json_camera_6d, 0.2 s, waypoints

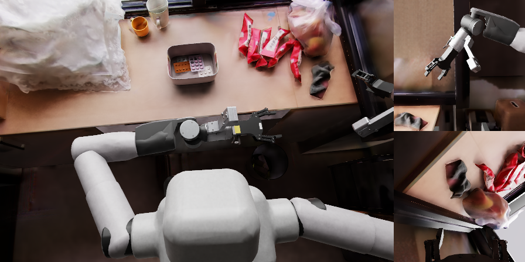R 525 -154 769, -5 -41 91, -78 -55 -29, 70. L 240 -20 760, 99 -11 3, 11 96 -27, 70. Camera 906, 0 -26 -97
{"right": {"position": [0.525, -0.154, 0.769], "rotation": [-0.620, 0.729, 0.290, -0.783, -0.550, -0.290], "gripper": 0.070}, "left": {"position": [0.240, -0.020, 0.760], "rotation": [-0.001, -0.267, -0.964, 0.115, 0.957, -0.265], "gripper": 0.070}}

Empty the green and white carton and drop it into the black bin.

{"done": true}
